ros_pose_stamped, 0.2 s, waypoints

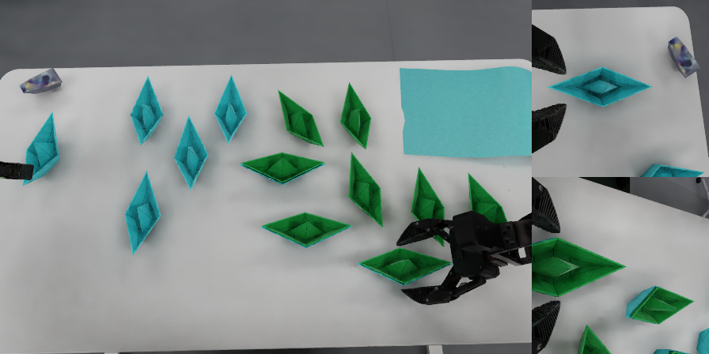R 356 -228 24, 0 68 -73, 100 0 0, 78. L 513 454 93, 40 -7 -91, -15 -99 1, 37. Camera 152 1 857, 42 1 -91, 1 -100 0
right_pose: {position: {x: 0.3555, y: -0.2281, z: 0.0238}, orientation: {x: -0.659, y: -0.658, z: -0.258, w: 0.258}}
right_gripper: {position: 0.0784}
left_pose: {position: {x: 0.5126, y: 0.4544, z: 0.0928}, orientation: {x: 0.976, y: -0.071, z: 0.207, w: 0.019}}
left_gripper: {position: 0.0368}

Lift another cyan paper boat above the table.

right_pose: {position: {x: 0.3568, y: -0.2274, z: 0.0259}, orientation: {x: -0.658, y: -0.658, z: -0.259, w: 0.258}}
right_gripper: {position: 0.0785}
left_pose: {position: {x: 0.5131, y: 0.4557, z: 0.0930}, orientation: {x: 0.975, y: -0.071, z: 0.208, w: 0.016}}
left_gripper: {position: 0.0377}
